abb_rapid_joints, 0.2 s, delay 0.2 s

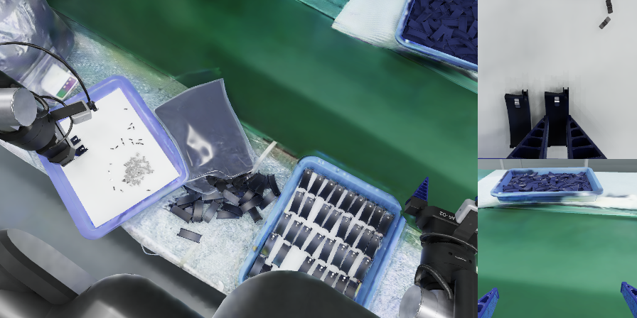R joints -9 -14 6 -91 -19 16 -96, 538 -213 113, 95 16 -27, 17 -99 1, 103. L joints -14 93 -65 -80 125 25 143, 195 557 15, 17 -7 -98, -38 -93 0, 17. Camera 122 44 898, 29 18 -94, 53 -85 0
T_ROB_R: MoveAbsJ [-8.9,-14.1,5.7,-90.7,-19.0,16.4,-96.0], vmax, fine, tool0;
T_ROB_R: g_MoveTo 103.4;
T_ROB_L: MoveAbsJ [-13.6,93.1,-64.6,-80.3,124.9,24.8,142.9], vmax, fine, tool0;
T_ROB_L: g_MoveTo 17.4;

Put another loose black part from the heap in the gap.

T_ROB_L: MoveAbsJ [-13.3,92.9,-64.3,-80.0,125.2,24.9,143.9], vmax, fine, tool0;
T_ROB_L: g_MoveTo 32.4;
